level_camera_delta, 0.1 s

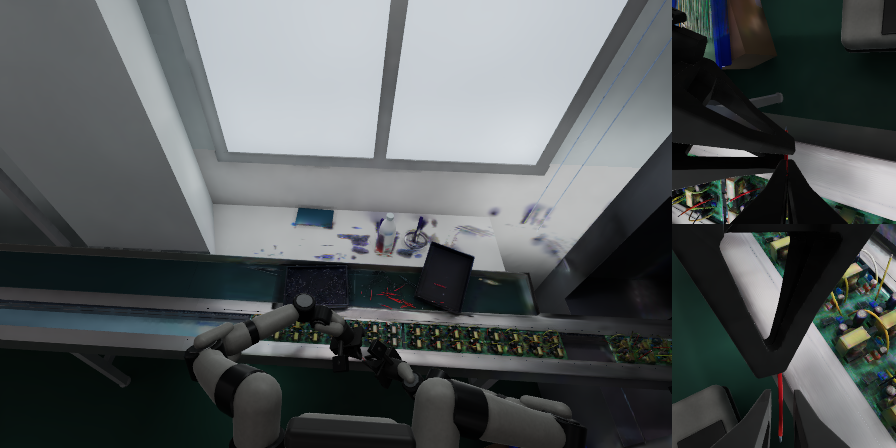R 102 1103 385, -70 58 42, 52 1 85, 12. L 78 1080 393, 48 83 -29, -86 52 5, 0. Camera 1161, 0 76 65, 100 -1 0

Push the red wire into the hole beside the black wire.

R502500499500500500501 L500500500500500500499
